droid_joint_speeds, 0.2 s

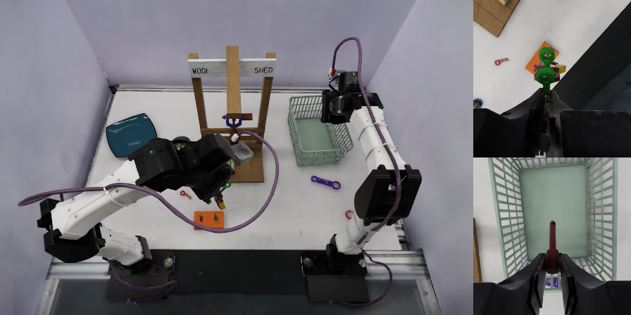R joints 1 98 93 -46 0 0, 434 -298 212, 63 1 -78, 2 -100 0, 14. L joints -66 80 100 -81 -8 -13, 128 63 296, 32 -39 -86, -77 -63 0, 5. Camera -165 14 956, 51 -1 -86, 0 -100 1

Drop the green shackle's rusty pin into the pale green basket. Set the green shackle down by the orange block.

[0.00, 0.00, 0.00, 0.00, 0.00, 0.00, 0.59, 0.00, 0.00, 0.00, 0.00, 0.00, 0.00, 1.00]
